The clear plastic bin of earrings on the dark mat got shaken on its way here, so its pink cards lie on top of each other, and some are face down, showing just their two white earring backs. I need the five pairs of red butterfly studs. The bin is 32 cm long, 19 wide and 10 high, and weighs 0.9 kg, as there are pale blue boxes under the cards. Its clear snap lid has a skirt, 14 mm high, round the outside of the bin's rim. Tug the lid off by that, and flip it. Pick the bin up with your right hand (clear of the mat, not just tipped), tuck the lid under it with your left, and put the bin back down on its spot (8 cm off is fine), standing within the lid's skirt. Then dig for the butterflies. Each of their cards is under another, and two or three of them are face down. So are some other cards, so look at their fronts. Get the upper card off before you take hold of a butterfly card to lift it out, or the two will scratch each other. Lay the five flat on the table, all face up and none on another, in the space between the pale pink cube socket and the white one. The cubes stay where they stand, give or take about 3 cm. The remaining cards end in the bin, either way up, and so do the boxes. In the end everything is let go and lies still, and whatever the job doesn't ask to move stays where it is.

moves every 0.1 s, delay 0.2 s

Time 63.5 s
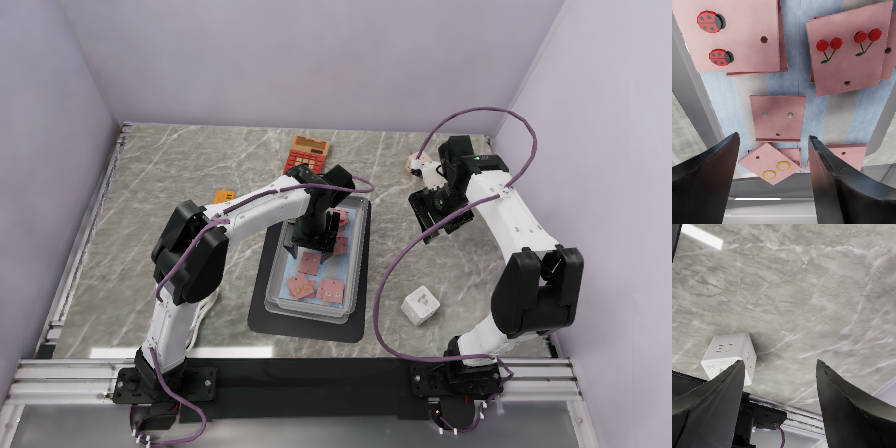C557 R569698375488597521589501546055 L498713365502599513598501481055

L503518499
L502517499
L502515499
L502515499
L502515499500500500483
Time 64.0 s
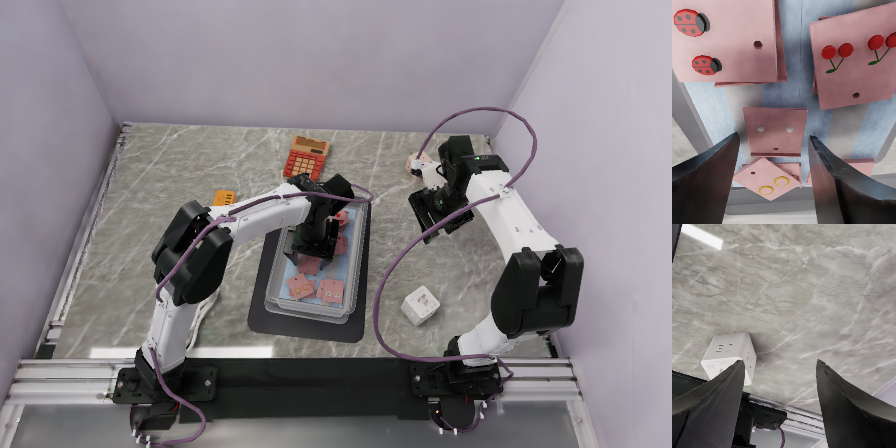C557 R569698375488597521589501546055 L498718364502599513598500481055

L502515499499500501483
L501512500499500501488
L500509501499500501495
L500505502499500501495
L500502504
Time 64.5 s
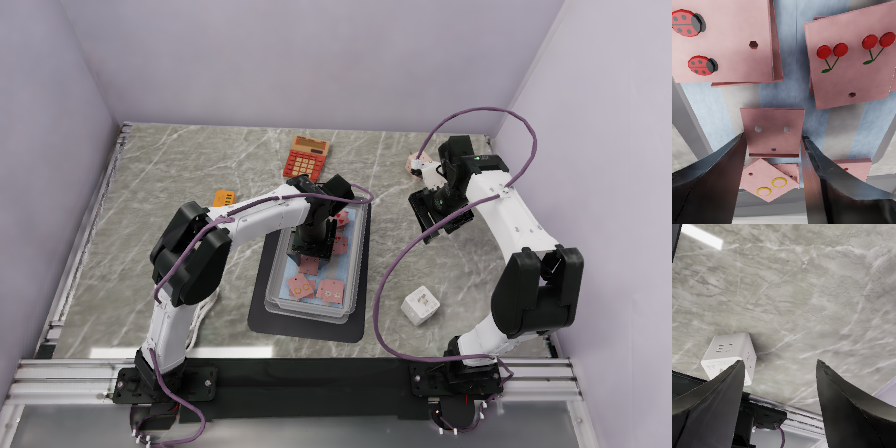C557 R569698375488597521589501546055 L499718364503599513598499481043

L500503504499500501506
L500503503
L501503503
L501503502
L500503503
L500503503
L501503502
L501503502
L501503502
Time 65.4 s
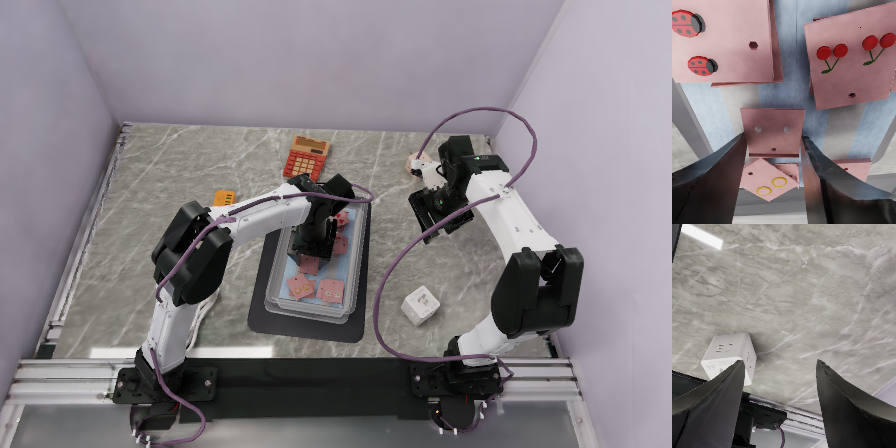C557 R569698375488597521589501546055 L499718364502599513598500481043

L501503502
L501502502
L501502502
L501503502
R499490503501500501522 L504490504502500499500
R497479507503501502522 L506478507503500497500
R486474513502507509516 L506464507504499497500
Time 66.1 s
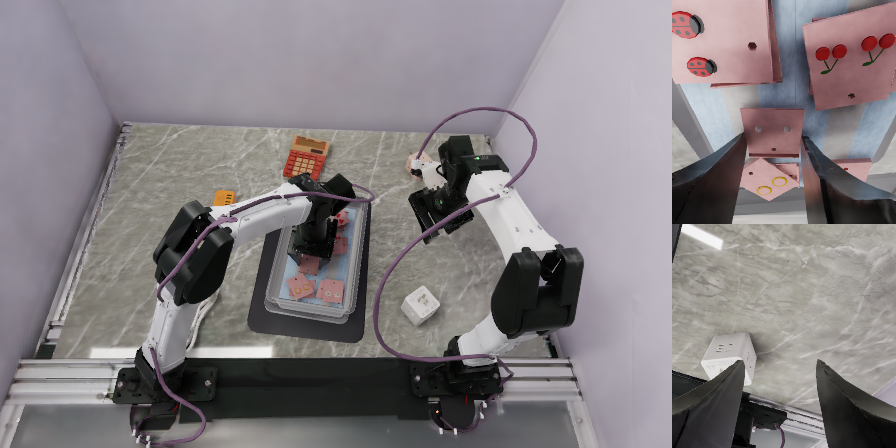C557 R569698375488597521589501546059 L499718364502599512598500481043

R475475517500514516500 L502449503504500497500
R454490523494525529500 L496445499504500494500
R437504529488534541500 L490448496505501492500
R426508534481539549500 L488452501509503482500
R420502541478541555500 L491450510514505472500
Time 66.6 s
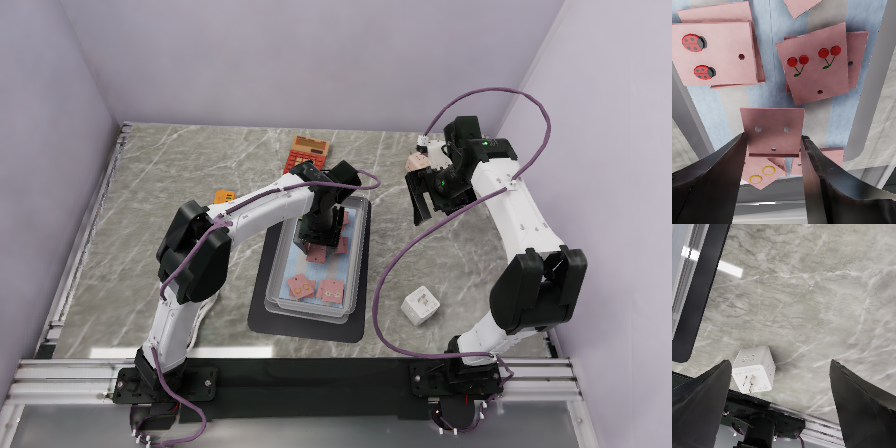C557 R563689382478593528593512534077 L503710368506598517598497481043

R421489543475539556500 L497449521519507461500
R423479544472536557500 L508447532524509454500
R430471540467531557500 L517447536528512450500
R437467536462527556500 L522445537530514448500
R447468526462520550500 L524440537532515446500
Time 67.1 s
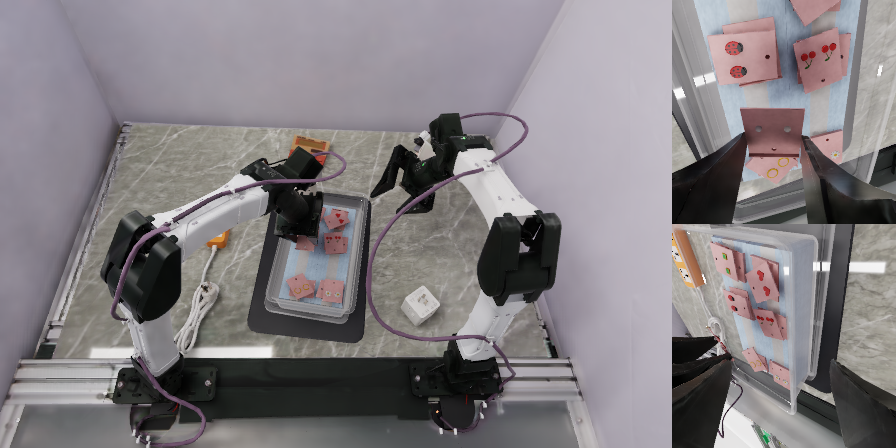C557 R539691394441577523575563479077 L496701373534590529593472478043

R456469519463514545500 L525434537534515445500
R461473507473507533500 L525438537533515445500
R464481498481503524500 L524443536532515446500
R468488491488500515500 L522441532531515449500
R472490489494499511500 L517444526530514452500
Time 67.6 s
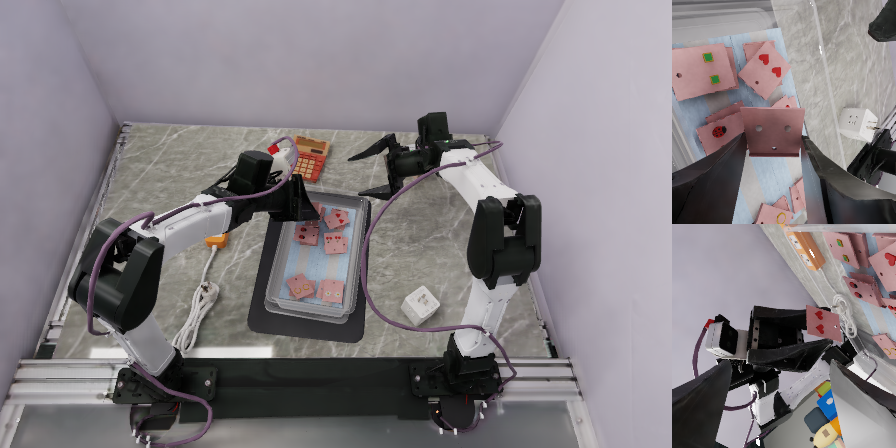C557 R522682403415549518529573438077 L499697387575550544566436461043

R480491492497499508500 L512443515527512461500
R488492495499500506500 L507439506525511469500
R494498498499500504500 L504443496521509478500
R497506499498499503500 L501452491516507486500
R499506498498499503500 L500462490512505491500
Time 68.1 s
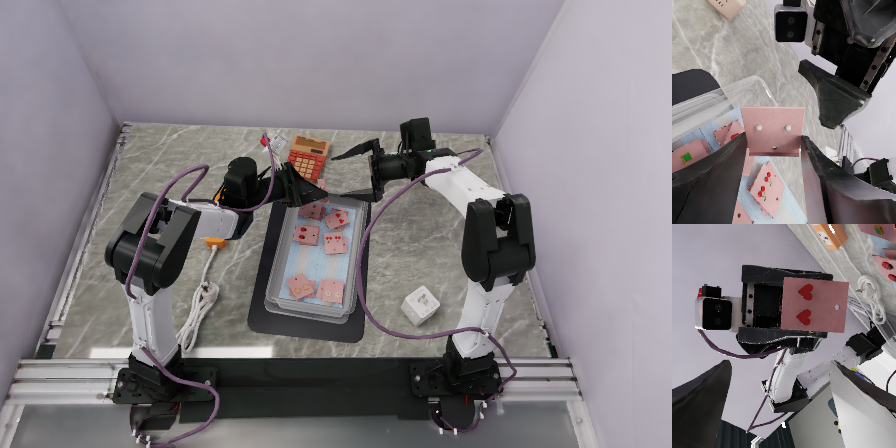C557 R513682401411544515523569432077 L505691399590506544532424444043

R499507497498499503500 L499472491509504495500
R499507497498499502500 L498478491507504496500
R499507496498498502500 L498481492506504497500
R499505497498498502500 L498482492505503498500
R499505497498498502500 L498484493504502498500
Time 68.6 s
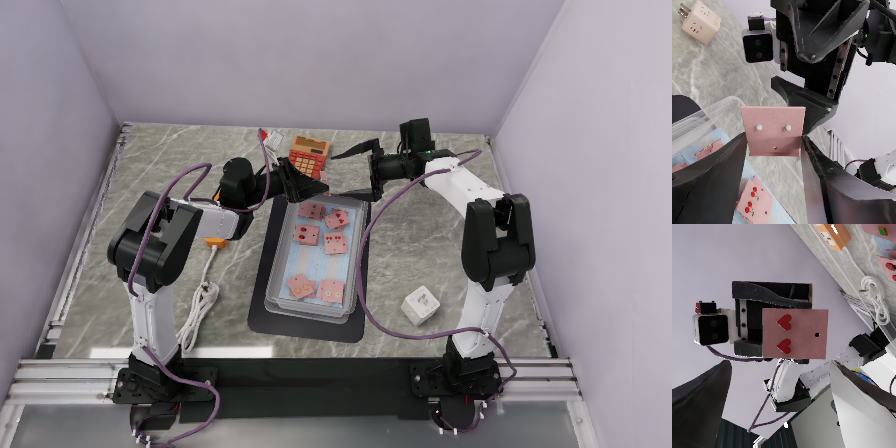C557 R512682401411543516521569431077 L505685399591495542525426437043

R499505497498498502500 L498486495503501499500
R499505497 L498487496503501499500
R499505498 L498487498503500499500
R499504499 L499492499
R500503500 L499498500
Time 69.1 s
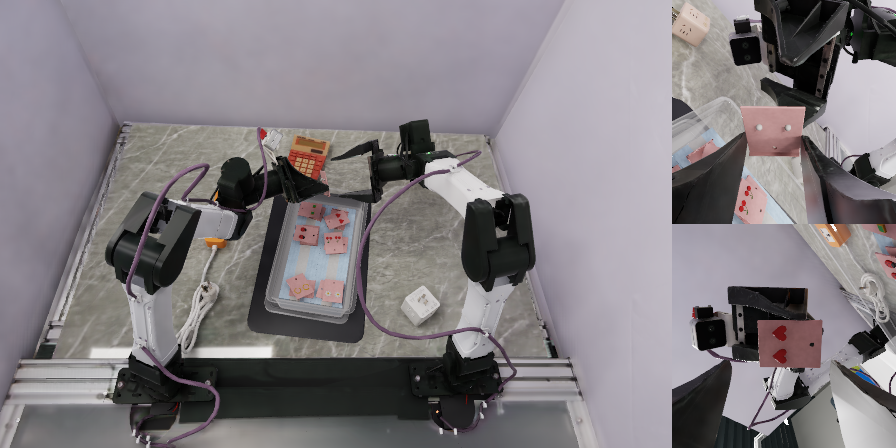C557 R512682400410542514521569431077 L505682397592492539522428434043

R500502500 L500502501
L500503501
L500503501
L500503501
L500503501
L500503501
L500503501
L500503501
L500502501
R506496504501500500500 L496497499500500500500
R512493508503500501500 L492492497502500500500
R525489509508500497479 L494485502505499504500
R536485509514499493479 L498476508508498508500
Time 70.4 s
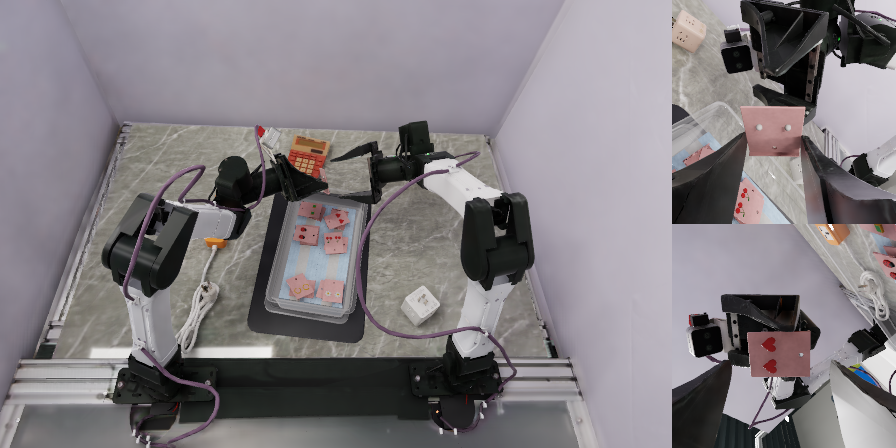C557 R512683400410542513521569430077 L504680397592491539522429433043

R541485502526496482484 L515491517507497518500
R539490491536492473500 L529509527505497527500
R540502477541486461500 L535531524502498537500
R542506468544481454500 L536551514499500545500
R553507465543475448500 L525562499498503552500
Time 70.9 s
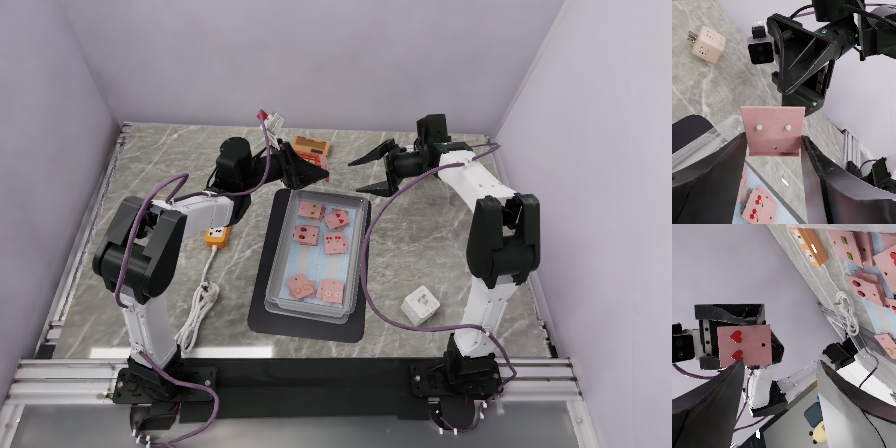C557 R523684401416551518533576444056 L506674402591500542533438429043

R560512462540470445500 L513566488498506556500
R570513458533464442500 L498557471499513559500
R578511456528460439500 L487546460501519560500
R581509454521459441500 L474534446502526561500
R582506454516458444500 L462527436501532562500
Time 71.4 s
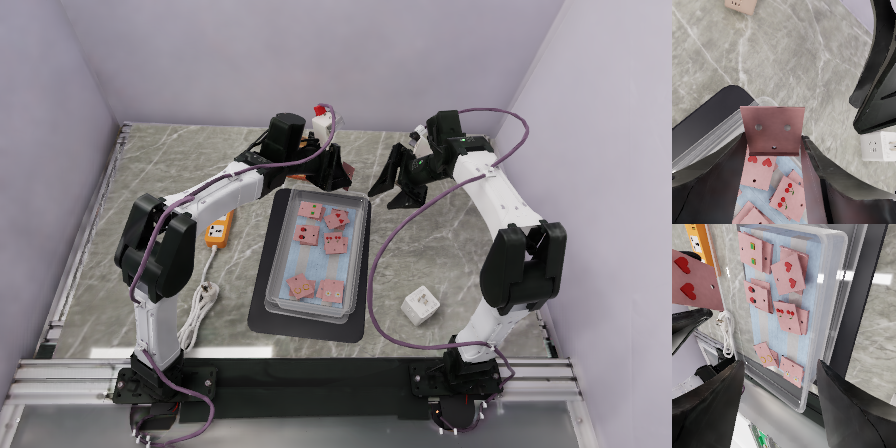C557 R539686389445579527581558496056 L517683402580545539555467423043

R568511462509466455500 L449518429499538562500
R555517471505473464500 L440509426497542561500
R536519484503483476500 L439515433494539554500
R524518492502490484500 L442522441492534548500
R515506499504494490500 L455540458490524536500
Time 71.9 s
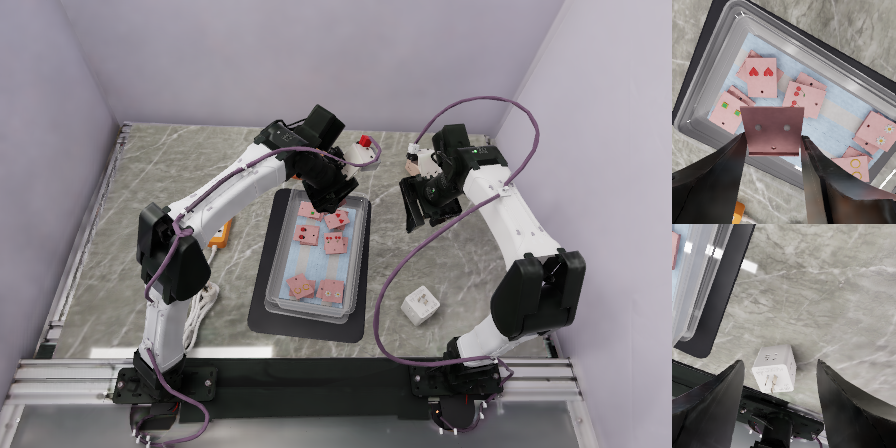C557 R559692375478595524591511539056 L509683382548585521532505405043

R511497504506496493500 L468550473491516525500
R509493505506498494500 L480562484491509517500
R508493503505498495500 L490563492493506512500
R508493502505499495500 L501552500497504505500
R508493501504499495500 L506547504499503503500
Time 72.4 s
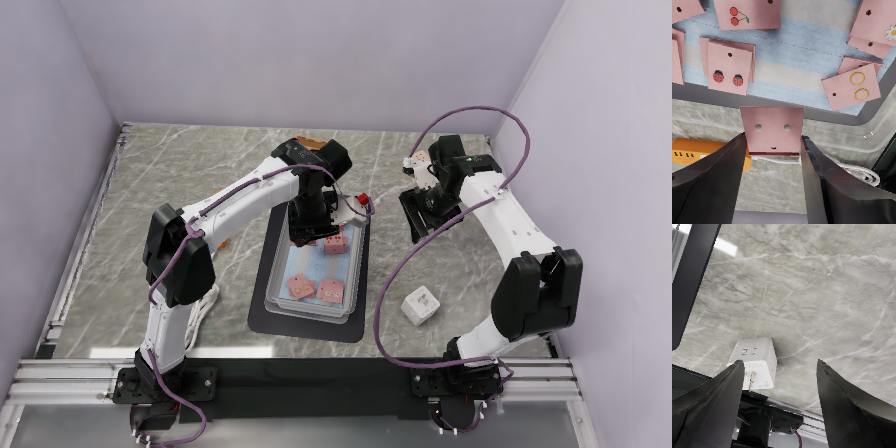C557 R562697374483596521589506545056 L494698369516599502507501400043

R507493501504499496500 L506541503499503502500
R505495500503500497500 L505536502499503502500
R503499500501500498500 L504529501
R501503500499500499500 L503525500
R500509501496500500500 L503520499498502502500
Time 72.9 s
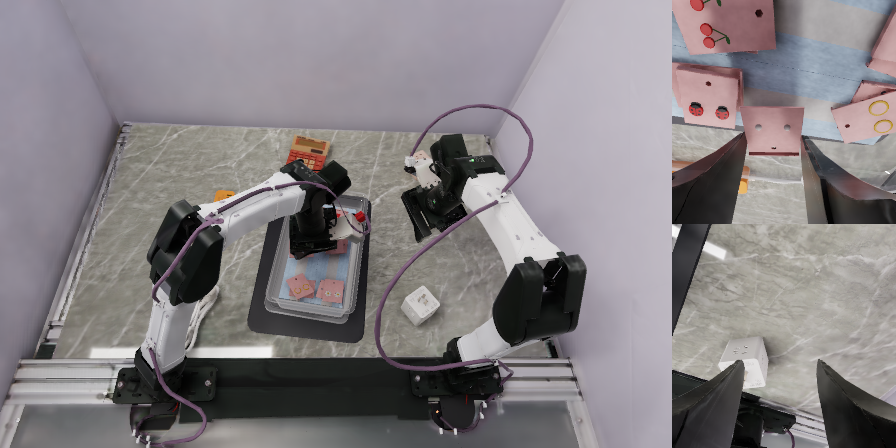C557 R564695374487596525589500546056 L494711369514599501505501400043

R499514501494500500500 L502517498498502502500
R499514501494500500500 L501514497497502502500
R499513501494500500500 L500513496497502503500
R499510500496500500500 L499512495497502503500
R499507500497501500500 L500511494497502503500
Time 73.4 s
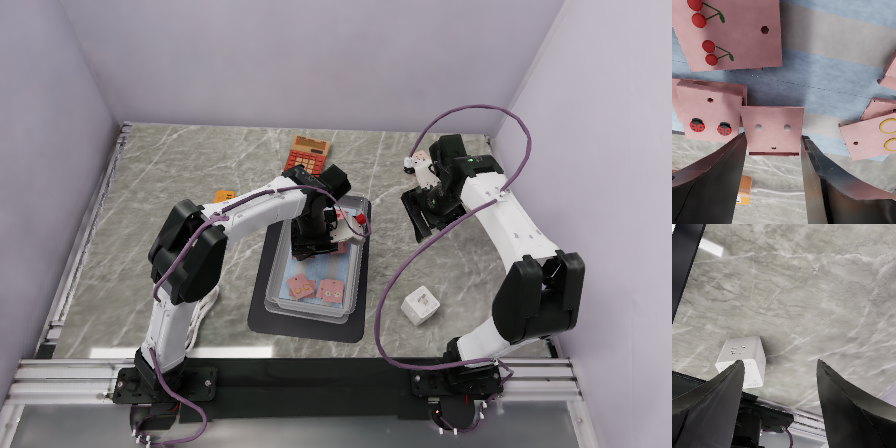C557 R564696374488596524589500546056 L495714370515599503505502400043

R499507500497501500500 L499510495497502503500
R499507500497501501500 L499507496498501502500
R499507500497501501500 L499503497
R499505500 L499502497
R499503500 L499502497
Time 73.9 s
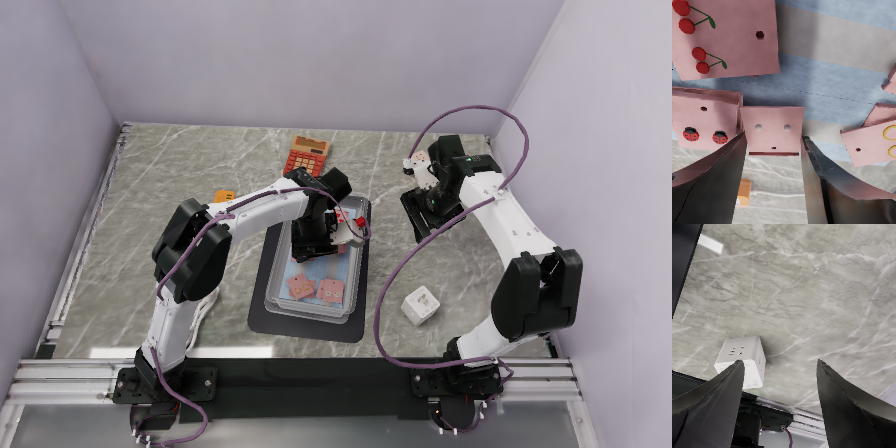C557 R565697375488597522589500546056 L495717370514599501504501400043

L499502497
L499501497
hold
hold
hold
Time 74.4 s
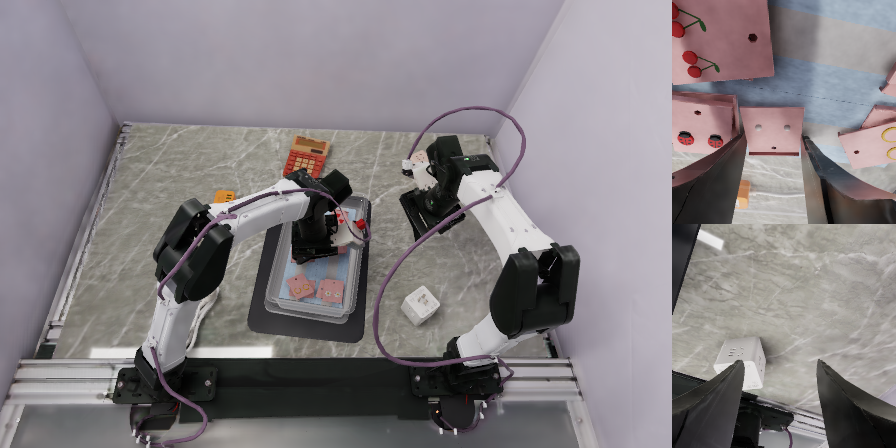C557 R564698375488597521589501546056 L495717369513599501504500400043

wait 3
L500498499500500500514
L500497499500500500512
L503486502501500498510
L506475506503500497500
L506461506504501496500
L507448507505501494500
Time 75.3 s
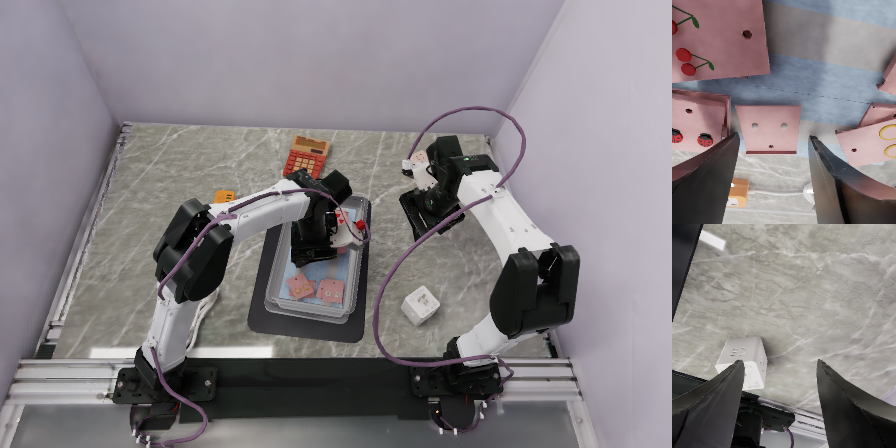C557 R564698375488597521589501546056 L494717368512599499504499400055

L505447497503510493500
L503448487501519492500
L500463471497536491500
L500476460493549490500
L502486453490559489500
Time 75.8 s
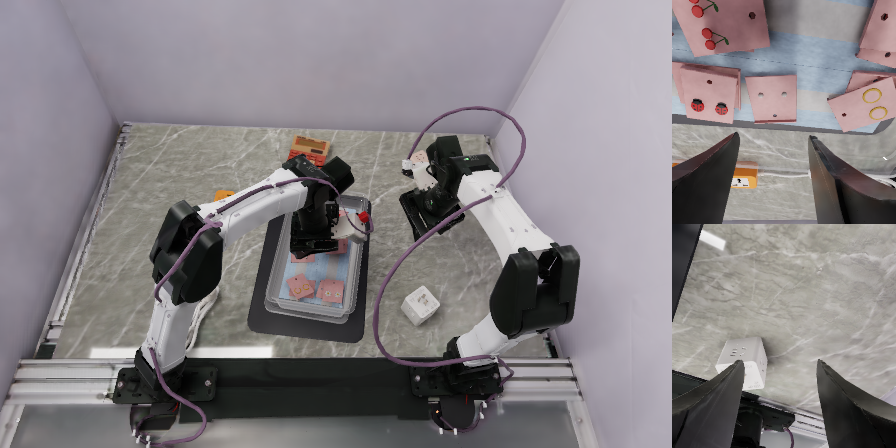C557 R564698375488597521589501546056 L495706368514599499495499400055

L502492450488564489500
L504497456488561488500
L504499460489556488500
L503503470491541490500
L503506479493529492500
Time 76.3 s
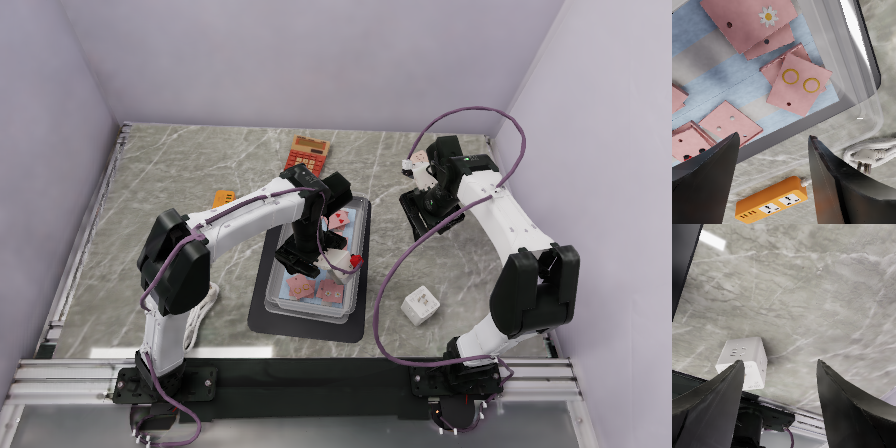C557 R564698375488597521589501546056 L495704353514596476434491425055

L502508487494517495500
L501511492495509497500
L502508494496504498500
L502506495496502499500
L504503497497501498500
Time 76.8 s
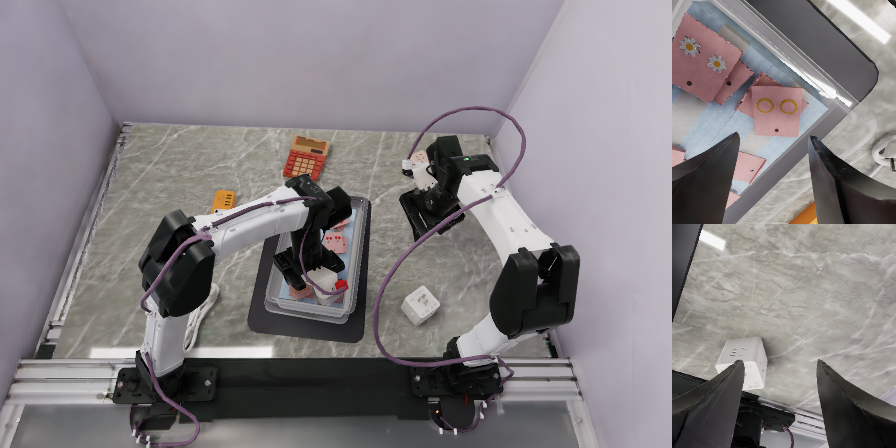C557 R564698375488597521589501546056 L495708347509594466415489449055

L505503497497501498500
L505502497497501498500
L505502498497501498500
L504502498498500498500
L503500499
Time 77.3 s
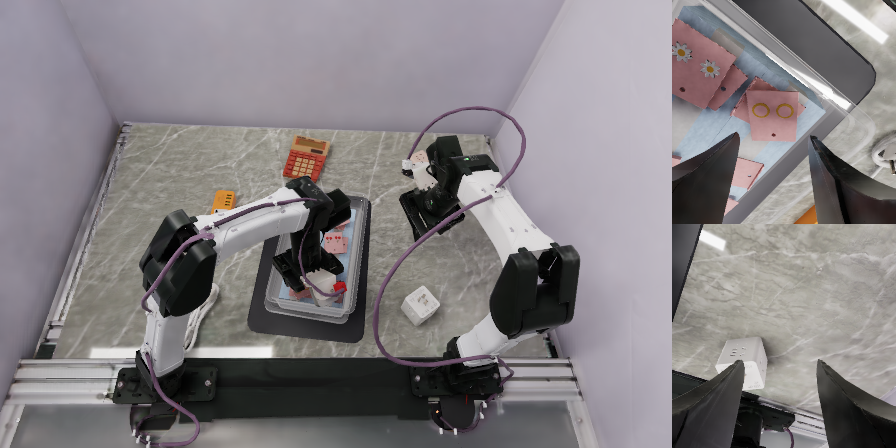C557 R564698375488597521589501546056 L495709347508593465414489450055

L502498500
L502498501
L501498501
L501498502
L501498502
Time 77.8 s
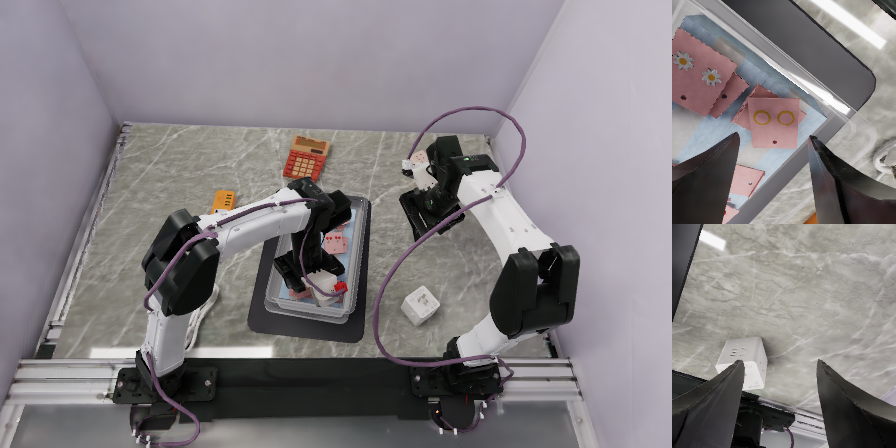C557 R564698375488597521589501546056 L495710346509592462414488450055

L501498501
L501498501
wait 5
L500501500500499501500
L500504499499497501500
L499508498499496502500
L499512498499496502500
L498516497499497502500
L497519497498498502500
L497518497498498502500
L498516498
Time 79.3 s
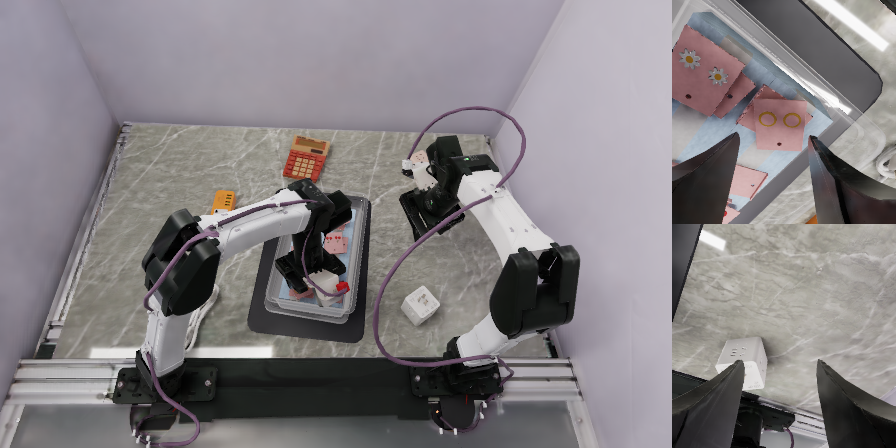C557 R564698375488597521589501546056 L496711346511593464415489448055

L497514497498499502500
L496513496498499503500
L495511496497499503500
L495510496497499503500
L495510495497499503500
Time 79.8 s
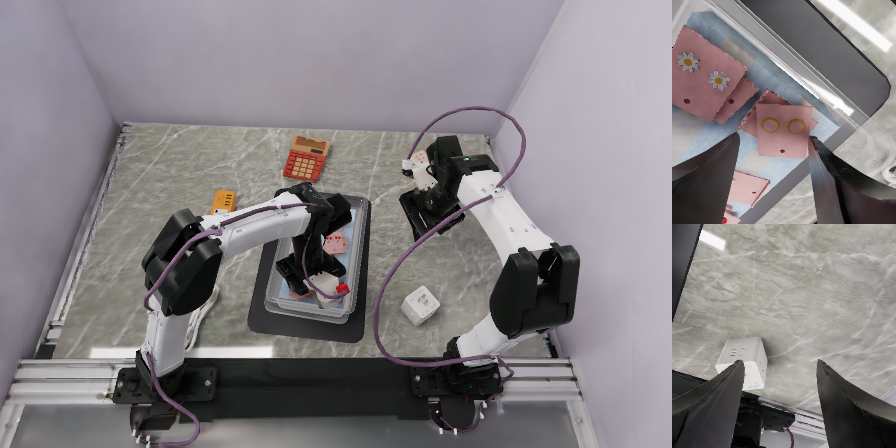C557 R564698375488597521589501546056 L497713347512593465415491448055

L495510495497499503500
L496509496497499503500
L497507497498499502500
L499504499
L499502499
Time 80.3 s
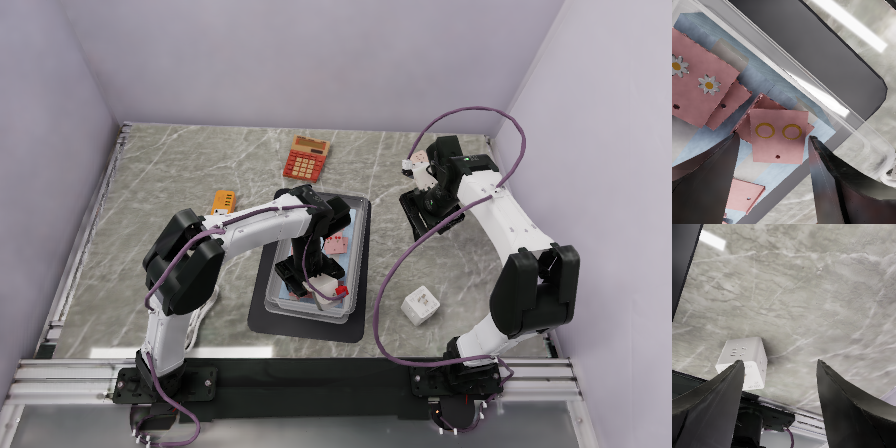C557 R564698375488597521589501546056 L496715346510592463416488447055

hold
L499501499
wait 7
L499501499499500501500
L499501498499500502500
L499502498498500503500
L498502498498500503500
L498502498498500503500
L498502498498500503500
L498502498498501503500
L498502498498501503500
L498502498498501503500
L498502498498501503500
L498502498498501503500
L498502498498501503500
L498502498498501503500
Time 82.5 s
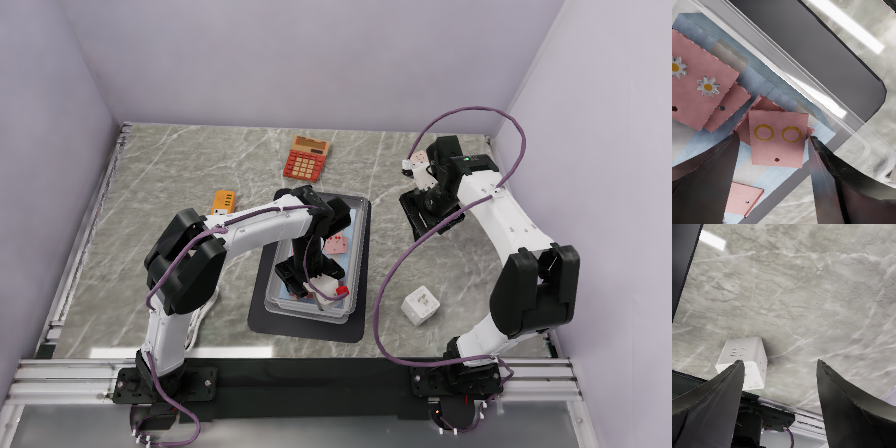C557 R564698375488597521589501546056 L496716346510592463416488447055

L498502498
L498502498
L498502498
L498502498
L498502498
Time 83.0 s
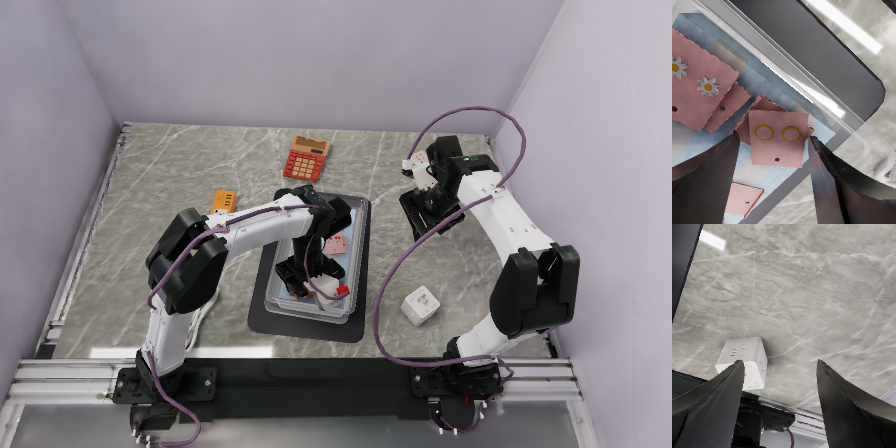C557 R564698375488597521589501546056 L496715346509592462416487447055

L498502498
L498502499
L498500498
L498499498
L498498498
L498497498
L498500498499500502500
L498502498
L498502497
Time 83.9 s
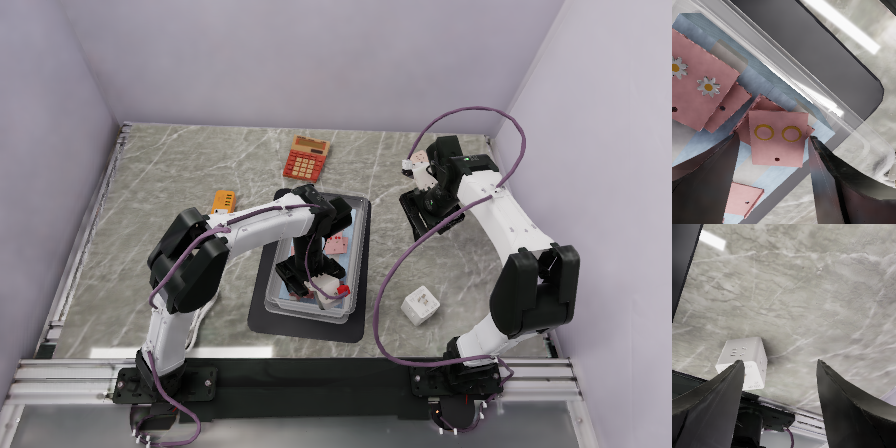C557 R564698375488597521589501546056 L496715346509592462417486447055

L498503498
L498503498
L498503498
L498503498
L498503498
L498503498
L498503498
L498503498
L498503498
L498503498
L498503498
L498503498
L498503498
L498503498
L498501498
L498500498
L498498498
L498497498
L498499497
L498502497
L498503497
L498503497
L498503497
L498503497
L498503497
L498503497
L498503497
L498503497
L498503498
L498503498
L498503498
L498503498
L498503498
L498503498
L498503497
L497500498501500500500
L497497498502500498500
L496493499503500496500
L495489500504500494500
L495488500504500495500
L496488500503500496500
L497489500502500496500
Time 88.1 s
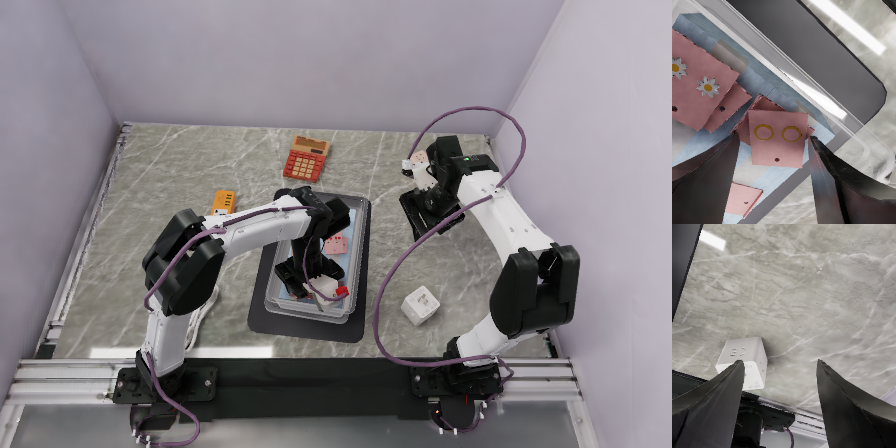C557 R564698375488597521589501546056 L496716345511592463416489446055

L498490501502500497500
L498493502502500497500
L499497501502500497500
L498499501502500497500
L499502501502500497500
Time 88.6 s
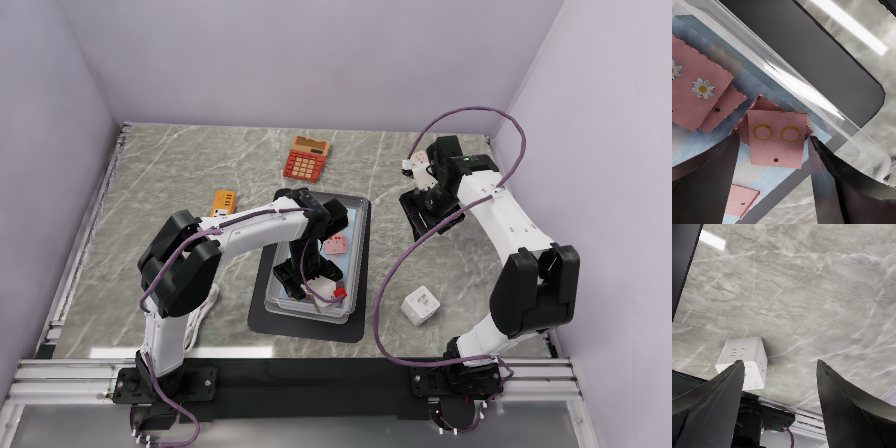C557 R564698375488597521589501546056 L495716345512592464416490446055

L499502501
L499502501
L499502502
L498502502
L499502502
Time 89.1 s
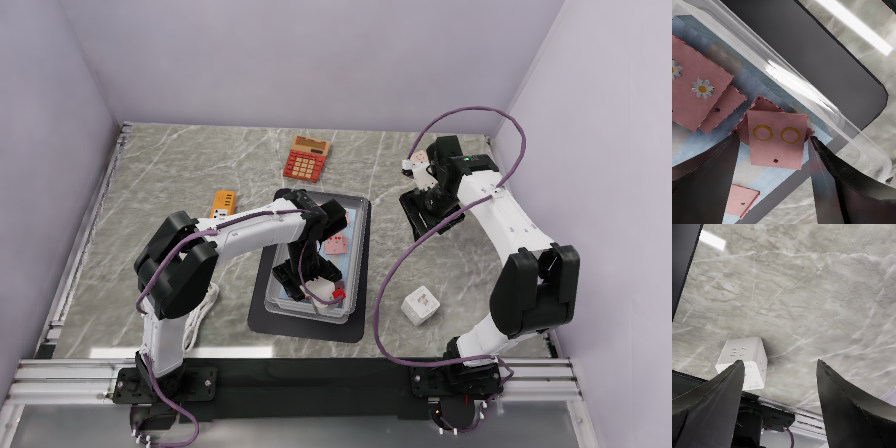C557 R564698375488597521589501546056 L495716345513593465416492446055

L499502501
L499502501
L499502501
L498502502
L498502502
L499502502
L499502501
L499502501
L499502501
L498502502
L498502502501500499483
L498502502501500499483
L497502500500500500488
L494501499500500501495
L494501499500500501495
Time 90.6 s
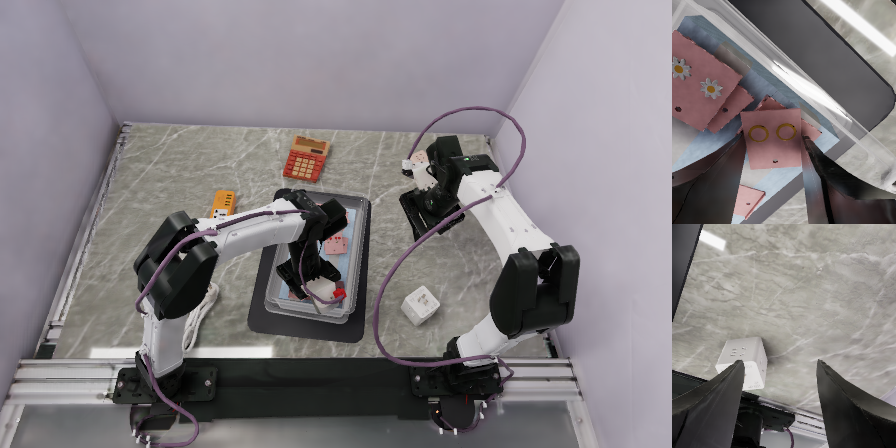C557 R564698375488597521589501546056 L496716346515593466416494446044

L494501499500500501495
L494501499500500501505
L494501499
L494501499
L494501499
L494501499
L494501500
L493501500
L494501500
L494501499
L496487501502499498500
L497473503505498495500
L499459504507495492500
L500445504508493490500
L502435505509493489500
L503430506509493489500
L504435514507488491500
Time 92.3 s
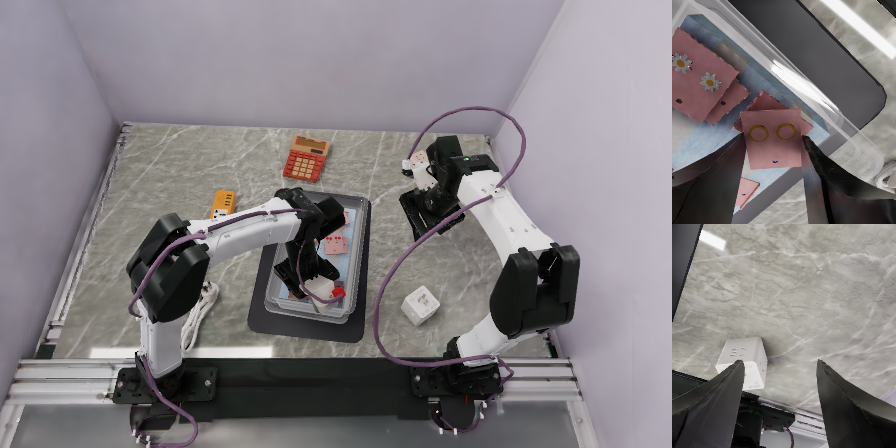C557 R564698375488597521589501546056 L495712345517593467418496444044

L502442519504483494500
L501458533502468496500
L500473547501455498500
L500489555500447498500
L502494559501444497500
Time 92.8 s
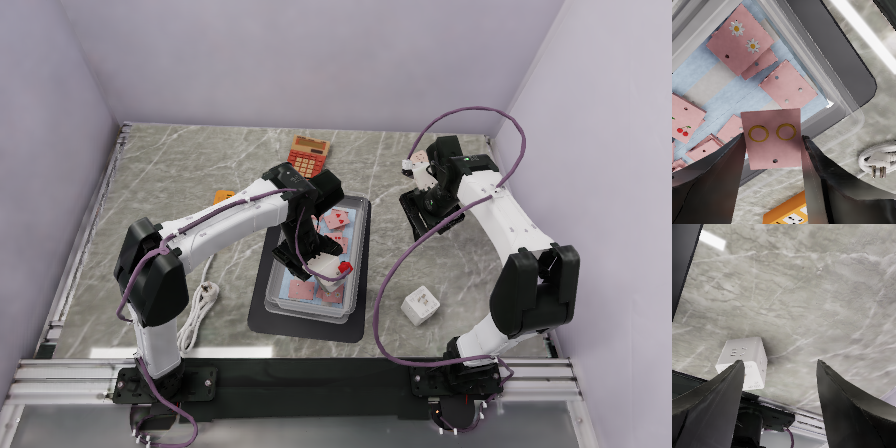C557 R564698375488597521589501546056 L496696350526593475430501429044

L504503550505454497500
L505509542508464497500
L505516531509477496500
L503523524509486497500
L504518524510492496500
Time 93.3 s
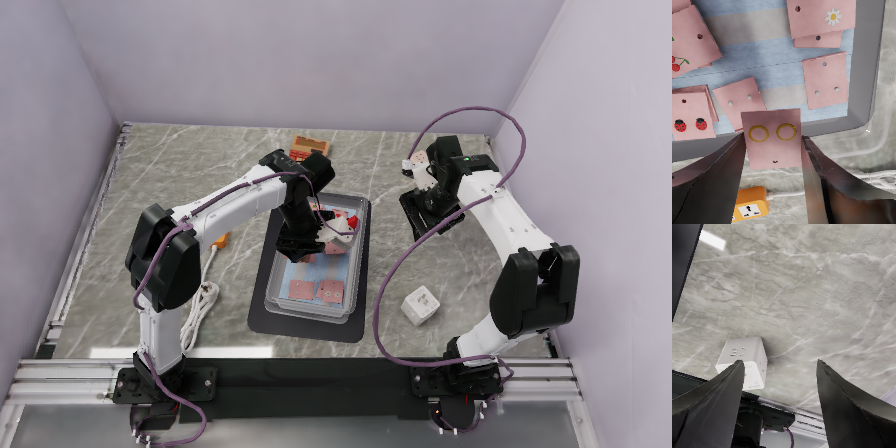C557 R564698375488597521589501546056 L495703361532593483476491403044

L506511526512495495500
L507505527512496494500
L506504526512497494500
L505500525512497495500
L505498524511497495500
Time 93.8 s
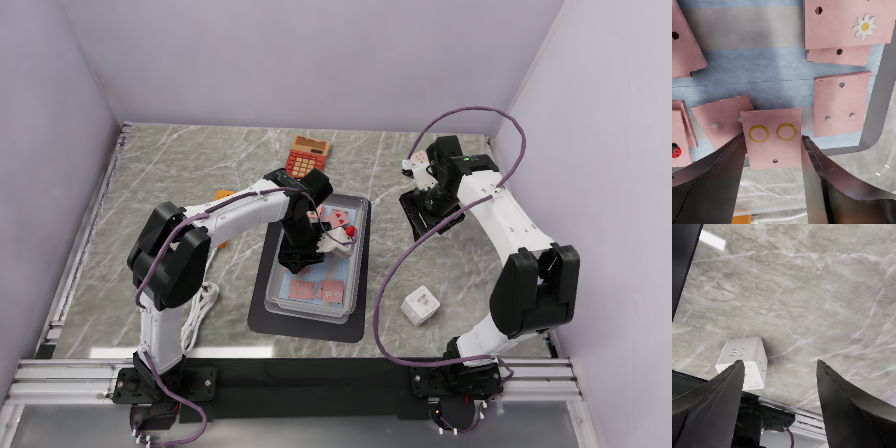C557 R564698375488597521589501546056 L494715361531594484483489402044

L505497524511497495500
L505497524511497496500
L505497524511498496500
L505497524511498496500
L505497524511498496500
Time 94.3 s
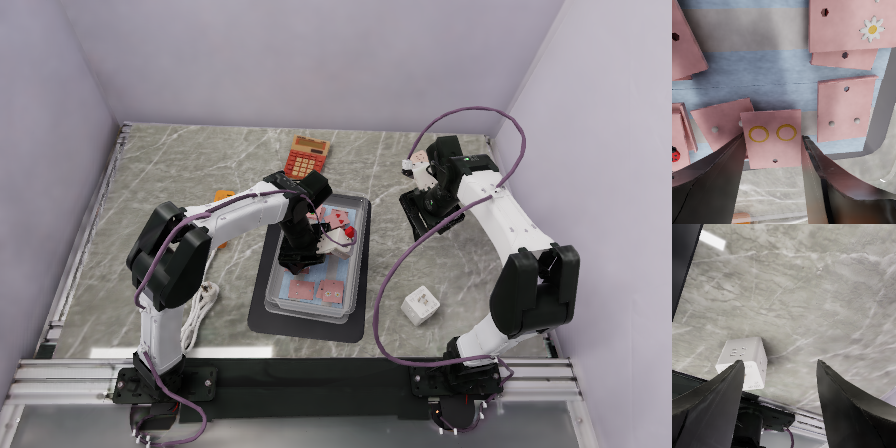C557 R564698375488597521589501546056 L494716361532593485484490402044

L505497524511498496500
L505497524511498496500
L505497524511498496500
L505497524511498496500
L505497524511498496500
L505497524511498496500
L504497524511498496500
L504497524511498496500
L505497524511498496500
L505497524511498496500
L500500500500500500500
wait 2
L499500502
L499496502
L499492503
L500488507502499499500
L502484512505498498500
L503484519508498497500
L505484526511497495500
L506487527512497495500
L506490526511497495500
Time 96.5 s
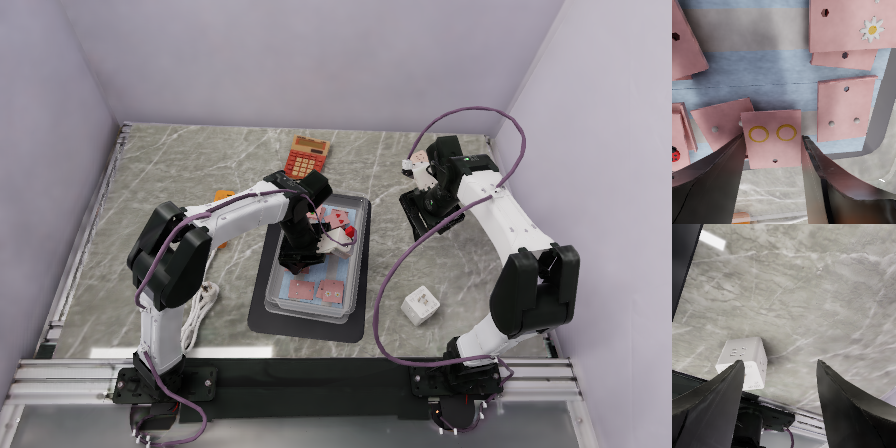C557 R564698375488597521589501546056 L494716361532593484484489402044

L506492526511498495500
L506493526511498495500
L506493525511498495500
L506493525511498495500
L506493525511498495500
L506493525511498495500
L506493525511498495500
L506493525511498495500
L505493523511499496500
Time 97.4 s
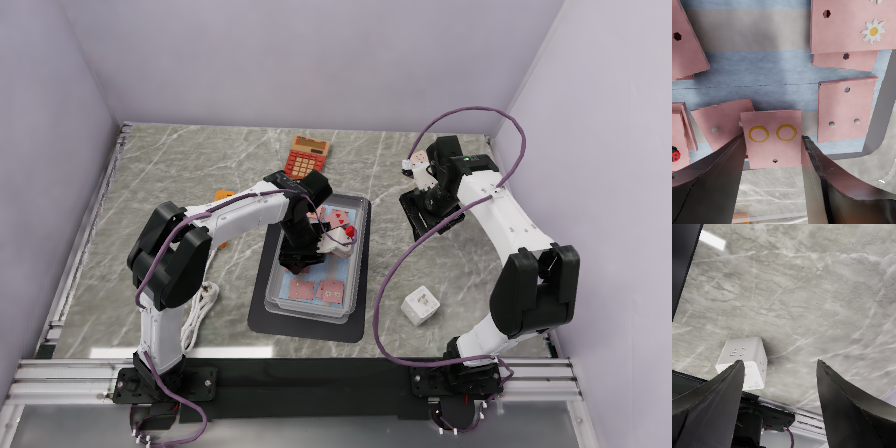C557 R564698375488597521589501546056 L494716361532593485485489402043

L504493518509499497500
L503493509506500498500
L502493500
L501493495
L500493493
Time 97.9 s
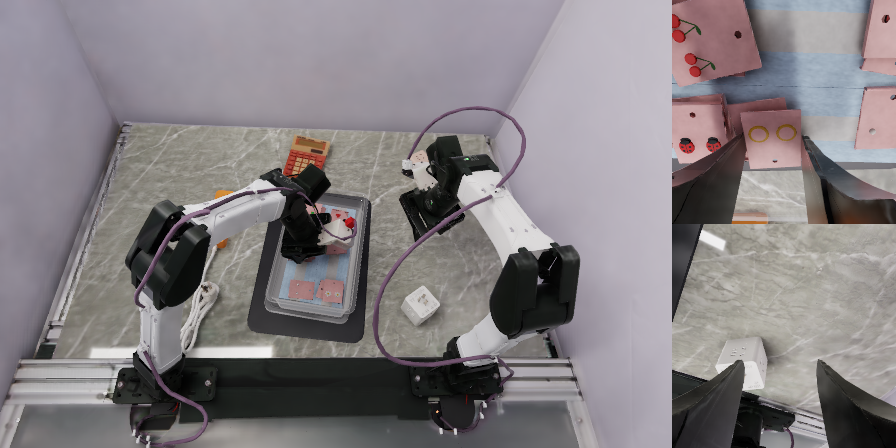C557 R564698375488597521589501546056 L496716369536593496488500401043

L500494493
L500494493
L499494494
L499497495
L500499496
L501500498
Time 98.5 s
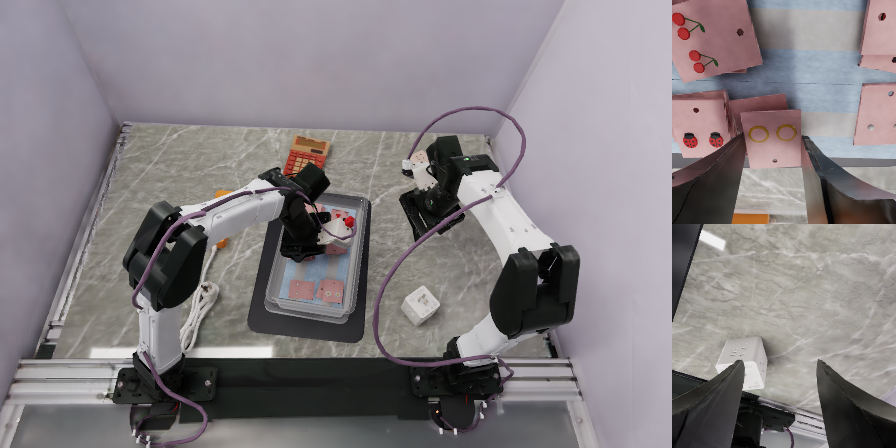C557 R564698375488597521589501546056 L495714369536593496487501401043

L501501499
L502500499
L502500500
L502500500
L502500500
L502500500
L502500500
hold
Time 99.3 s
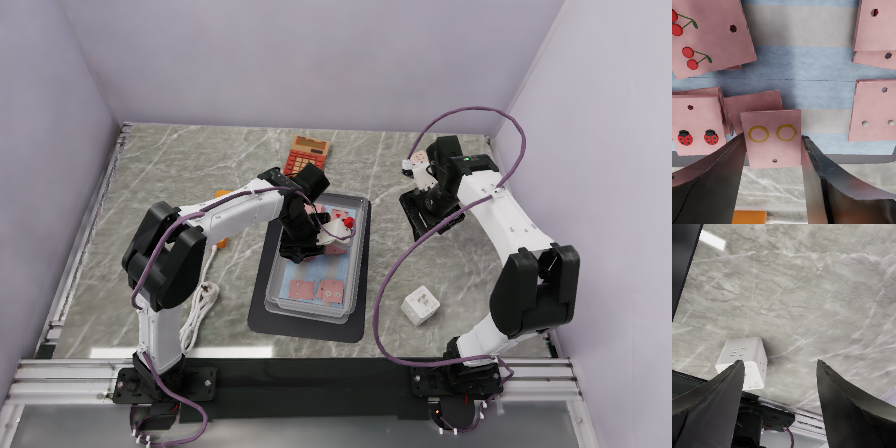C557 R564698375488597521589501546056 L495714368536593495487500401043

hold
L501499501500500500514
L501498501501500500512
L504486504502500498510
L506474507504500497500
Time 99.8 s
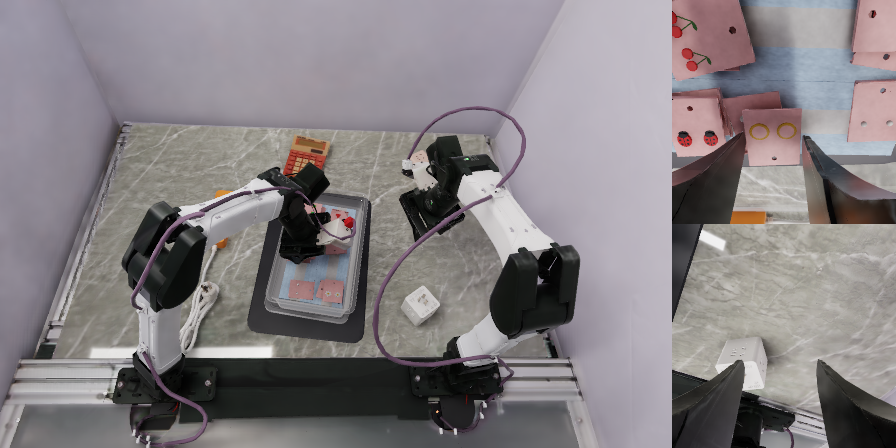C557 R564698375488597521589501546056 L495714368536593495487499401050

L506461503505500497500
L504454497505499499500
L500468474502498506500
L497483456501495513500
L496502446500493520500
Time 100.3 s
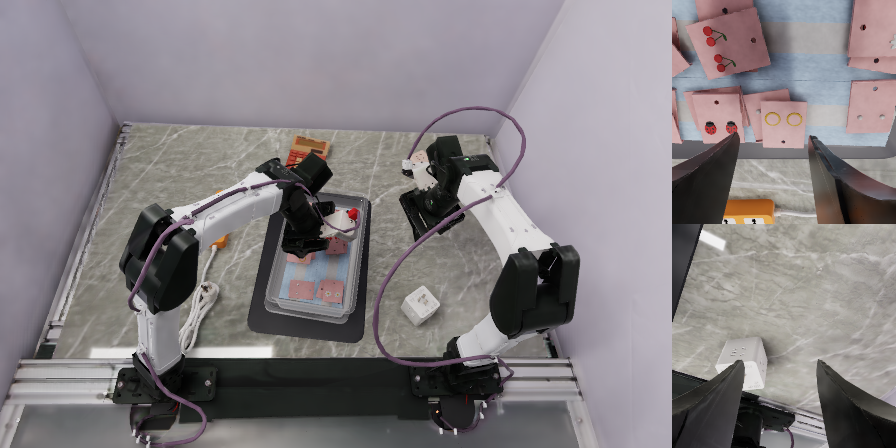C557 R564698375488597521589501546056 L498705368539592498486504401056

L493515444500490523500
L489524462500489522500
L485528480501489518500
L485526496501491514500
L485528505501492512500
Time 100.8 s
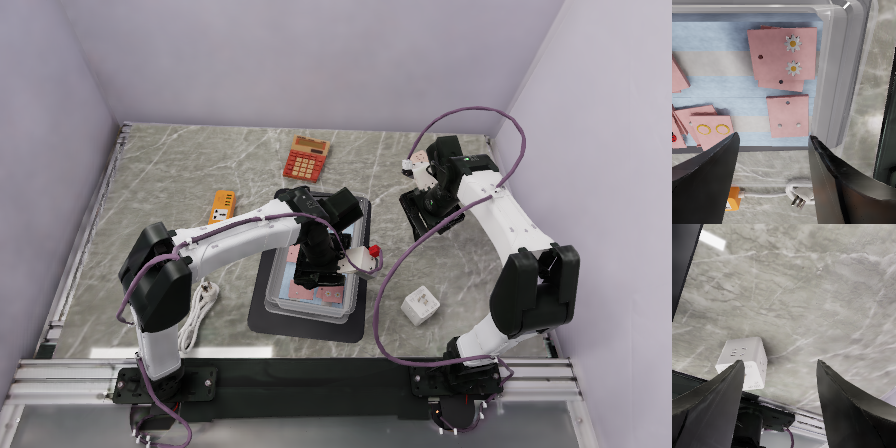C557 R564698375488597521589501546056 L502704348524597497485501401056

L488524506501494510500
L490521505501496508500
L492516506501497507500
L493513506502497506500
L493513506502497505500
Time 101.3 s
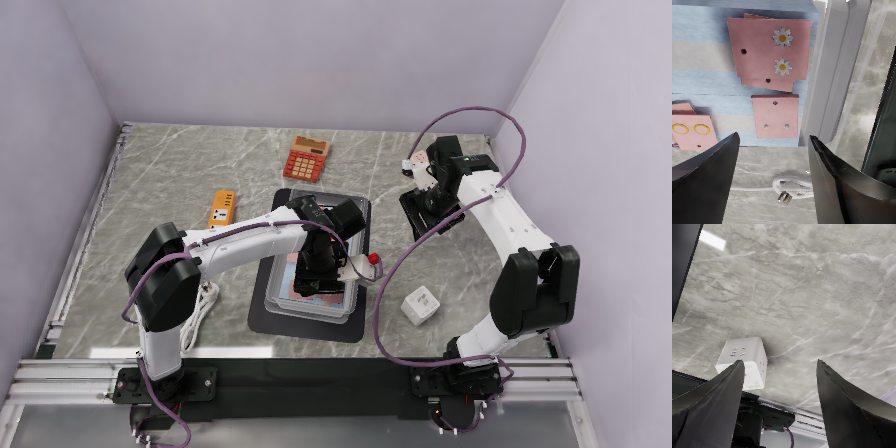C557 R564698375488597521589501546056 L500708346518598497490499401056

L493512506502497505500
L494511505501498505500
L496509505501498503500
L498505504
L499500503
